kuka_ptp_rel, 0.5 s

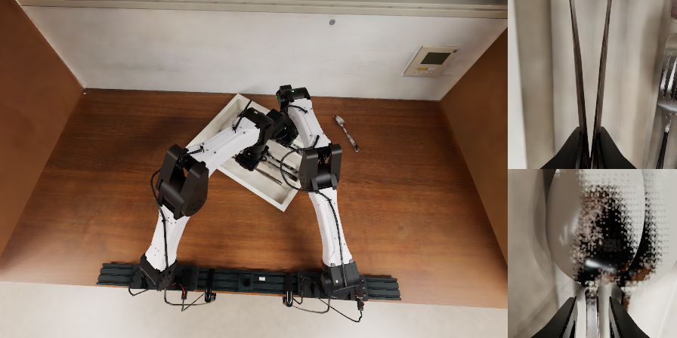R joints 15 159 153 -86 0 -45, 497 -119 19, -2 -1 -100, 86 -51 -2, 21. L joints -38 127 112 -75 -11 -96, 365 17 83, 7 16 -98, 86 -52 -2, 9. Camera -29 -22 819, 45 2 -89, 5 -100 0

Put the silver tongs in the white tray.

R: PTP_REL {A1 -0.02, A2 -5.33, A3 1.55, A4 -1.49, A5 0.13, A6 0.12}
R: GRIP(23.8)
L: PTP_REL {A1 0.00, A2 0.01, A3 0.21, A4 0.00, A5 0.00, A6 0.00}
L: GRIP(0.0)
